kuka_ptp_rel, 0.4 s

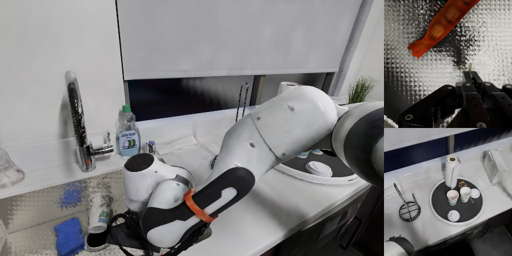R joints 35 70 13 -67 -29 139 89, 554 522 -138, 14 -1 -99, 47 88 6, 3. Camera 125 554 450, 85 -35 -40, -37 -93 5

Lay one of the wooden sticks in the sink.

PTP_REL {A1 0.11, A2 0.18, A3 -0.04, A4 0.43, A5 0.04, A6 -0.39, A7 -0.09}
GRIP(25.9)
